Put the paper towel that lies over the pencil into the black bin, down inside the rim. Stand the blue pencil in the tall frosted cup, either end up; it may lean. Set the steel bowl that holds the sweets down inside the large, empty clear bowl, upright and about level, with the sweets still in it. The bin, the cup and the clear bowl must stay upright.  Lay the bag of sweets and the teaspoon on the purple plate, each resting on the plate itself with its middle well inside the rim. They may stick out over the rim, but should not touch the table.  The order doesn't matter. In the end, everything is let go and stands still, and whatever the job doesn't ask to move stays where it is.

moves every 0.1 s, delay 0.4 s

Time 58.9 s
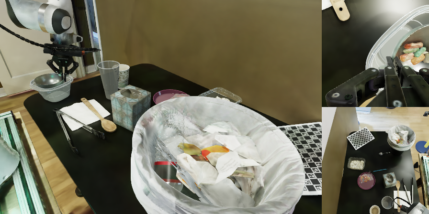C534 R390607449483598494408482466003e415457374

R502506507
R502505506
R503505506
R503505506
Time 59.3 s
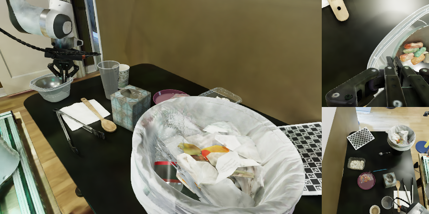C534 R390609450483598494408482466003e415459375

R502505505
R501504504
R500502502
hold
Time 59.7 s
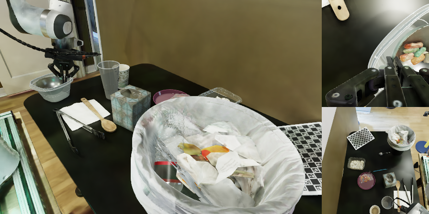C534 R391609450484598494407483467003e415459376

hold
hold
hold
hold
